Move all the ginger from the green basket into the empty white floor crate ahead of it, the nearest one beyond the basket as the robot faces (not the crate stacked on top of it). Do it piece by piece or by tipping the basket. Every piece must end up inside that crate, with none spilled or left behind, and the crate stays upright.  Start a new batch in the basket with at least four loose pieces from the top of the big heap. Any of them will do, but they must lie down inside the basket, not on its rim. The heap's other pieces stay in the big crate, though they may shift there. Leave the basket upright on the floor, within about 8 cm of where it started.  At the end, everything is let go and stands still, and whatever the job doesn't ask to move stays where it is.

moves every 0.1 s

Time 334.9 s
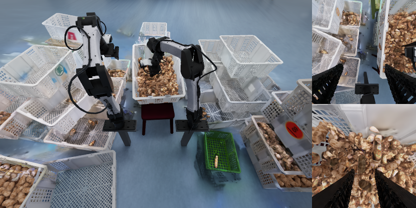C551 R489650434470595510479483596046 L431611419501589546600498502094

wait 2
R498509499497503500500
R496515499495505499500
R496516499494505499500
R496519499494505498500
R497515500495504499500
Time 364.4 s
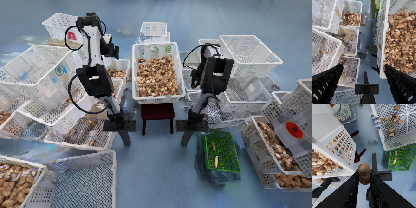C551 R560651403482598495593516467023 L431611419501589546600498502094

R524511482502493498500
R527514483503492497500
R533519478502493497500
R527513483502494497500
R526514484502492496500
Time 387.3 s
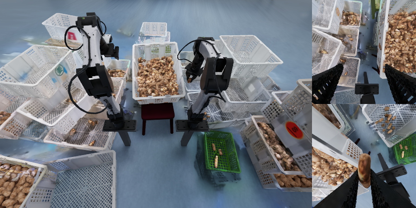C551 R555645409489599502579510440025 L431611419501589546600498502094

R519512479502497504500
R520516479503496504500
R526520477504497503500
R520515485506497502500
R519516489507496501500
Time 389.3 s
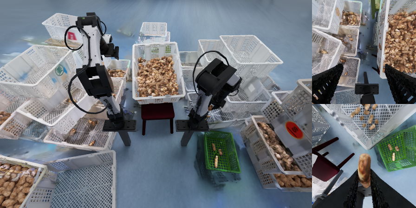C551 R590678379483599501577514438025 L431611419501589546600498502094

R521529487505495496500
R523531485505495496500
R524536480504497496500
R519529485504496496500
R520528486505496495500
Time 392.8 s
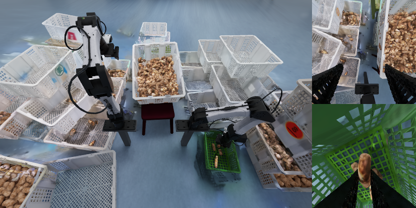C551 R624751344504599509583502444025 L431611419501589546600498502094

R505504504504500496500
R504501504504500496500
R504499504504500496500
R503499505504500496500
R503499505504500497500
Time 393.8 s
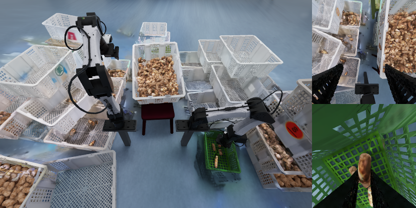C551 R626752345509599513583500444025 L431611419501589546600498502094

R497501500
R498500500
hold
hold
R501490499500500500530
R502480498500500500530
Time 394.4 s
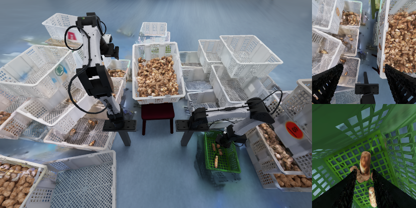C551 R625752346507599513583501444045 L431611419501589546600498502094

R503464497500500499517
R508449496
R511440497
R506441500
R499445502
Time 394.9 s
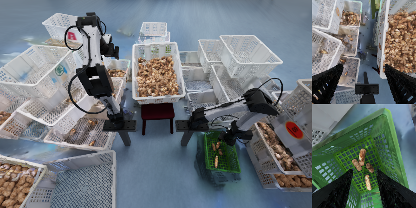C551 R628734344512598513583497444054 L431611419501589546600498502094

R493448504501500504500
R490465504502500505500
R491479504502500505500
R490491504501500505500
R491494503501500504500
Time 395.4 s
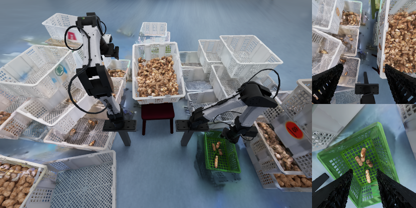C551 R627725345511599513583499444054 L431611419501589546600498502094

R495493502
R496493502
R499493502
R501494501
R502496501
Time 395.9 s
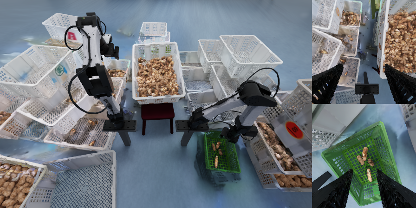C551 R625724345508599514583501444054 L431611419501589546600498502094

hold
hold
hold
hold
hold
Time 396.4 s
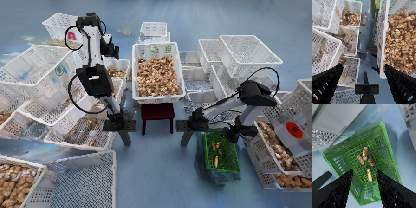C551 R625724345508599514583501444054 L431611419501589546600498502094

hold
hold
hold
hold
hold
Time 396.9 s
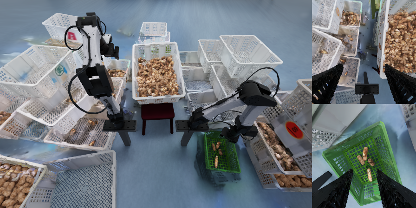C551 R625724345508599514583501444054 L431611419501589546600498502094

hold
hold
hold
hold
hold
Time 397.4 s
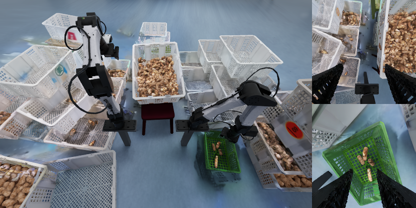C551 R625724345508599514583501444054 L431611419501589546600498502094

done
